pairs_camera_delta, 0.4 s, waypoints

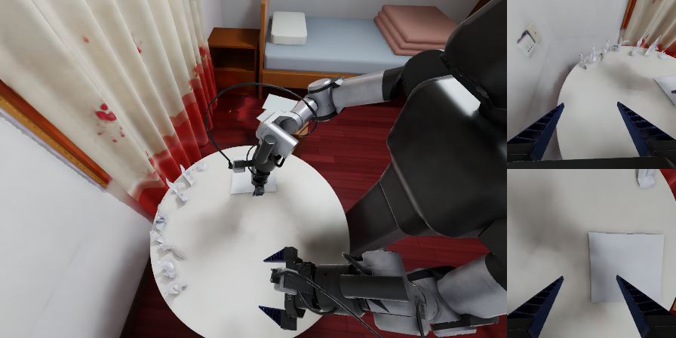R -2 61 816, -31 54 78, -4 -83 56, 103. L 28 296 512, -80 25 55, 14 -81 57, 103. Camera 793, 0 -56 -83

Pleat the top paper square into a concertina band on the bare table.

R: position x=+5 y=+13 z=+28 rotation rx=+0.1 ry=+0.3 rz=+0.0 grip=-48
